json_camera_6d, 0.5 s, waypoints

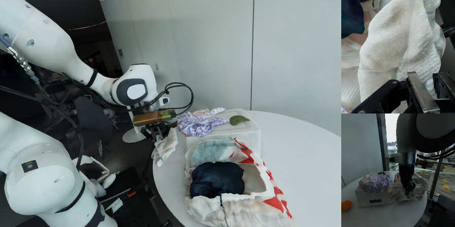R -49 134 637, 19 91 37, -98 19 4, 24. Camera 564, -20 -90 -39
{"arm": {"position": [-0.049, 0.134, 0.637], "rotation": [0.032, 0.373, -0.927, -0.981, 0.191, 0.043], "gripper": 0.024}}

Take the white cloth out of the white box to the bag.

{"arm": {"position": [-0.037, 0.197, 0.669], "rotation": [-0.046, 0.435, -0.899, -0.971, 0.192, 0.143], "gripper": 0.000}}
